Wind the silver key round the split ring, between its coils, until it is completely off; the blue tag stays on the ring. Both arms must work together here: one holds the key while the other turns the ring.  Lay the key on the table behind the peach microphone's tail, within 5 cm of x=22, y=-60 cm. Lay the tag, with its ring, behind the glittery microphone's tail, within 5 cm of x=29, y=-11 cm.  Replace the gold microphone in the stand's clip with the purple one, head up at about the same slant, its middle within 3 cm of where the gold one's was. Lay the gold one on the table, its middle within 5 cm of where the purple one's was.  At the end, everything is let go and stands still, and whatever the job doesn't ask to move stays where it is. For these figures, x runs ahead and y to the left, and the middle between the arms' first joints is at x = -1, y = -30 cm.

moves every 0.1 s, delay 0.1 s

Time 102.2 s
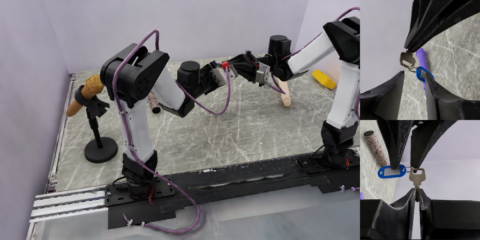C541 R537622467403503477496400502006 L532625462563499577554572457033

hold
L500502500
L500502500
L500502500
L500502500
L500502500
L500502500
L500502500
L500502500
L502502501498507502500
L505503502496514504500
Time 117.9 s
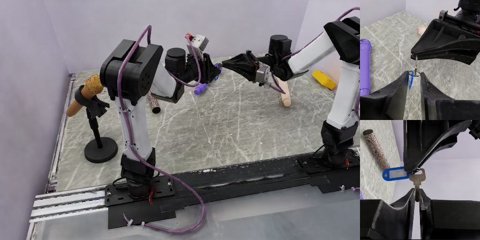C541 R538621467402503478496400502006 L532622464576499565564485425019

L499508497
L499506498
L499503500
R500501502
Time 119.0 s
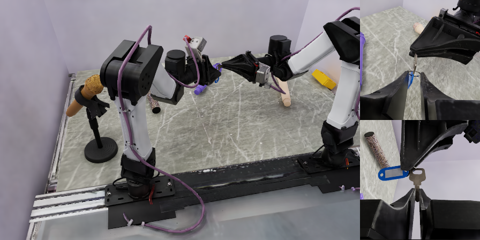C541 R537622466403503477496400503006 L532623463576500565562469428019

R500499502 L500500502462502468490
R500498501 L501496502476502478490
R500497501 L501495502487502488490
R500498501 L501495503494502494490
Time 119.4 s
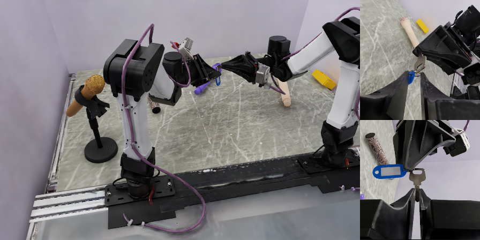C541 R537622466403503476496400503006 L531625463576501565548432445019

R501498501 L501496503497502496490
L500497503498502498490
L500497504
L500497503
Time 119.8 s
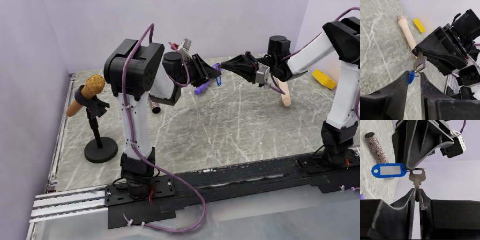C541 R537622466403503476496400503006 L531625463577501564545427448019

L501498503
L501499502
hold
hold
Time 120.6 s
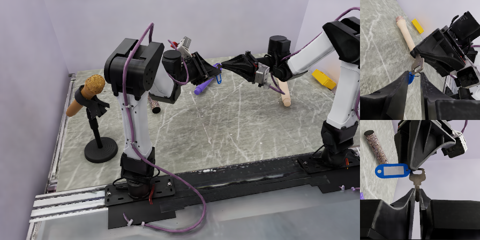C541 R537622467403503478496400502006 L531623464577500564544427447019

hold
hold
hold
L500500500501499500514
L500500500501499500514
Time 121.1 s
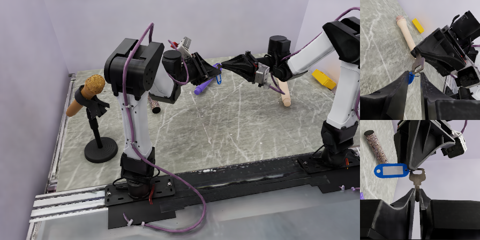C541 R537622467403503478496400502006 L531624464577501564544427448019

L500500500501499500512
hold
hold
hold
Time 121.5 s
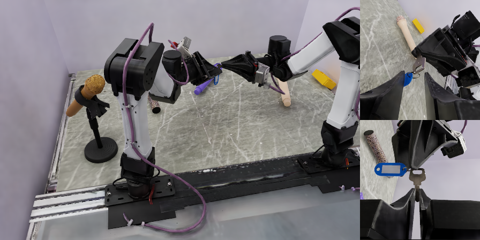C541 R537622467403503478496400502006 L531624464577501564545427447031

hold
L500500499518500515500
L499500499536499531500
L499499498552499544500
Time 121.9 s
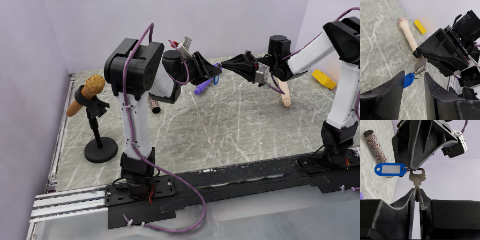C541 R537622467403503478496400502006 L531624465576501565549434443031

L500497496560499551500
L498498496563498555500
L495501498564497557500
L494503499552501547500
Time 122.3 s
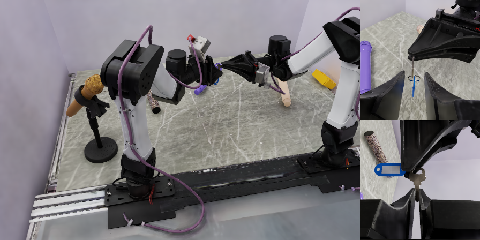C541 R537622467403503477496400502006 L533622463576499564564499424031

L494502499540506537500
L495501499524506524500
L498501496513506514500
L499499496506504507500
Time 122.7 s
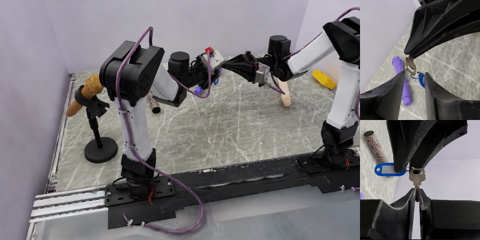C541 R537622467403503477496400502006 L533624463578501562554549432031

L499498496502503503500
L500499496
L500499496
L499498496
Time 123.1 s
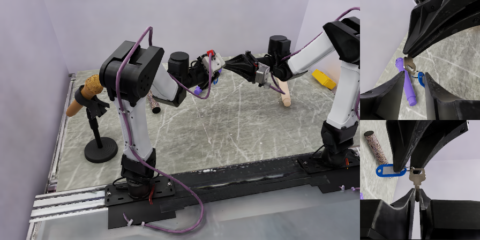C541 R537622467403503477496400502006 L533624462579502561550554433031

L499498497
L500499498
L500502499
L500503500
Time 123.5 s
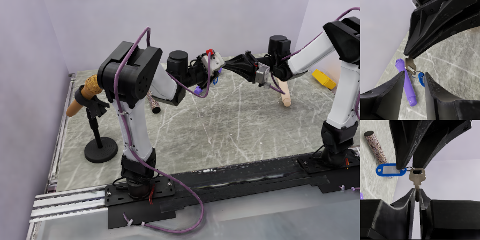C541 R537622467403503477496400502006 L533623462580502560550554432031

L500502500
L500502500
L500502500
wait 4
L500502500499500500495
L500502500499500500495
L500502500500500500490
L500502500500500500490
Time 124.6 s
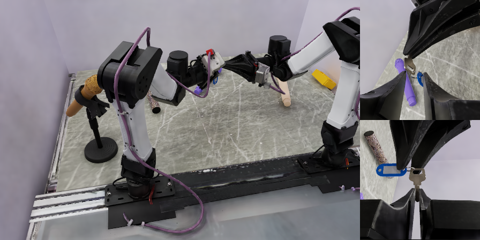C541 R537622467403503477496400502006 L533623462580502560549554432026

L500502500500500500490
L500501500500500500490
L500501501500500500490
L500501500500500500495
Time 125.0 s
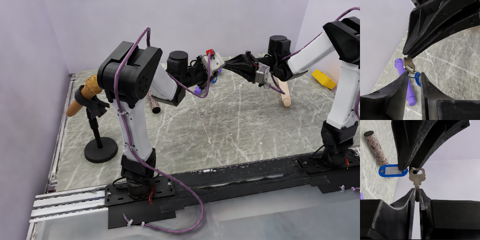C541 R537622467403503477496400502006 L533623462580502560549554432019

L500501501500500500495
L500501500500500500495
L500500501500500500505
hold
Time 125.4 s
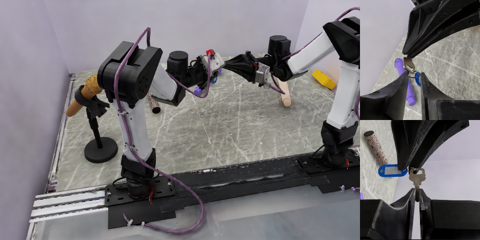C541 R537622467403503477496400502006 L533624462580502560549554432019

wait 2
L500500501481500486500
L500500501462500472500
L500499501446500460500
L500499502437500454500
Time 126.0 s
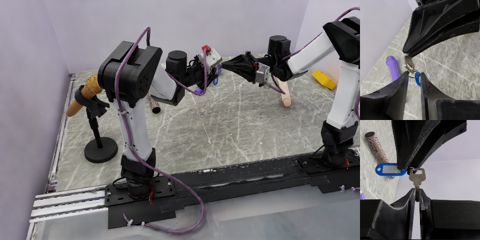C541 R537622467403503477496400503006 L532624462580502560556534424019

L502499501433501451500
L503498500431501450500
R500498500 L502498501430501449500
L503494500430501448500
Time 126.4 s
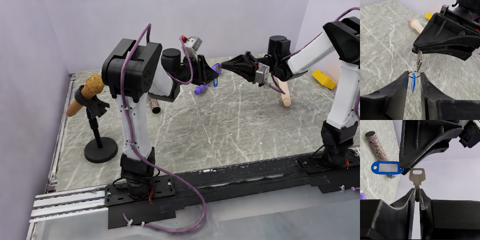C541 R537622467403504478495400504007 L530626464580504560556459428019

L504485499452501461500
L503478498473501474500
L503475499491502486500
L502477500499502492500
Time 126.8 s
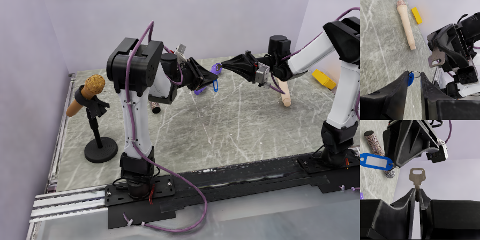C541 R537622467403503478496400503006 L529629464580507559535413464019

L502480501503502496500
L502481501504501497500
L502482502505501498500
L501482502506501498500
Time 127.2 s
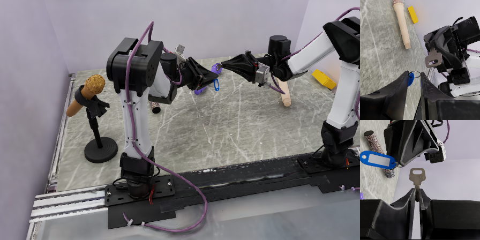C541 R537622467403503478496400503006 L529629464581506559531410468019

L501483502506501499500
L501485502506501499500
L500489501504500500500
L500493500
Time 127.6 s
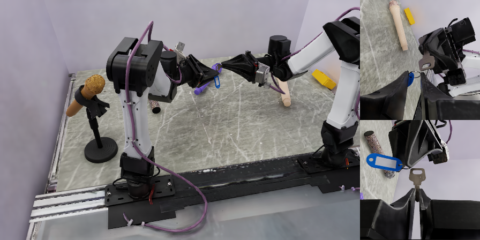C541 R537622467403503478496400502006 L530626464581504558529411465019

L500495500
R500503500 L500496500
R500503500
R500503501 L500503501
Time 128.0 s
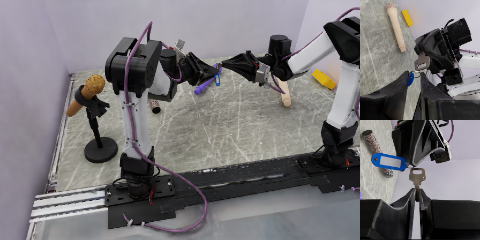C541 R537621467403503478497400501006 L530623464581502558529412462019

R500503501 L500505501
R500503500 L500506501
R500503500 L500505501
R500502500 L500505501
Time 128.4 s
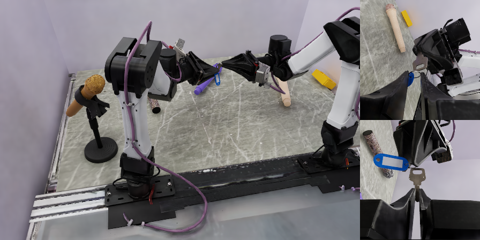C541 R537621467403503478496400502006 L530623464581501558529412461019

R500502500 L500505501
R500502500 L500505501
L500505501
L500505500
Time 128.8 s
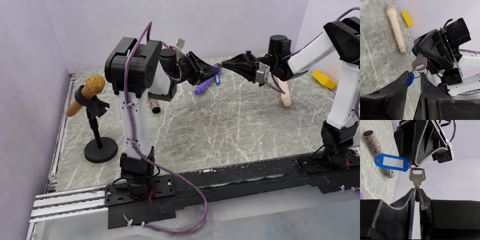C541 R537621467403503478496400502006 L530623464581501558529412461019

R503501501 L497505498
R507501502 L494505496
R516503502497502500495 L486506490498500502500
R524505502494504500495 L478507485497499504500
R528507499488508500495 L472512480495498510500
R528503497485511500495 L472513477494499516500
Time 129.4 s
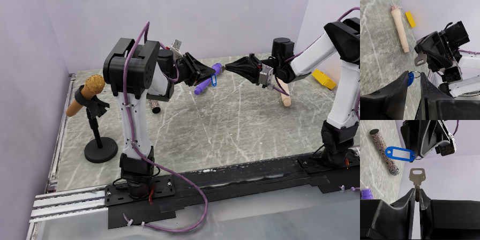C541 R542626468402504480495400508006 L525624464579504561532413464019

R527500495484513501495 L473519476492499521500
R527498498483516501495 L473528476489499524500
R528500501481518500495 L472534477486498526500
R528503502480519500495 L471534480486497527500
